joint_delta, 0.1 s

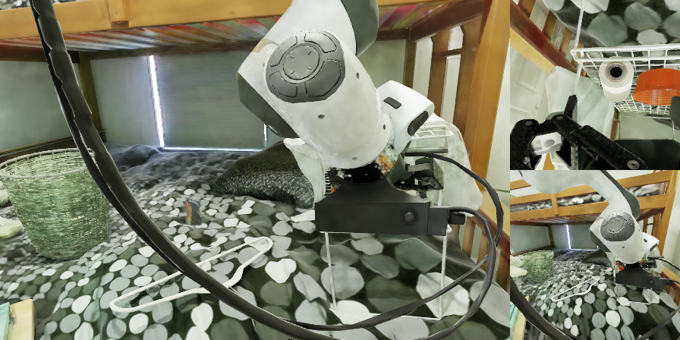R joints -16 14 -5 -120 93 149 -132, 668 -189 293, 77 24 -60, -43 88 -19, 88. Camera 221 -488 492, 50 82 -29, 84 -54 -5

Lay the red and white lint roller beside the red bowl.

R499493499495498497499499
